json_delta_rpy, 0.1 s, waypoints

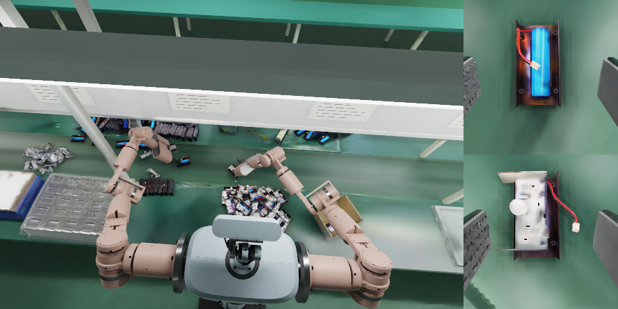R 584 16 57, 36 35 -87, 70 -72 0, 64. L 629 380 59, 18 -46 -87, -93 -37 0, 73. Camera -125 34 1286, 54 2 -84, 7 -100 2

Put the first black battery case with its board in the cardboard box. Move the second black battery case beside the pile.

{"right": {"position": {"x": 7.9, "y": 9.3, "z": -17.4}, "rotation": {"roll": 0.2, "pitch": 0.2, "yaw": 0.0}}, "left": {"position": {"x": -0.1, "y": -9.2, "z": -16.5}, "rotation": {"roll": -0.2, "pitch": -0.1, "yaw": 0.4}, "grip": 0.81}}
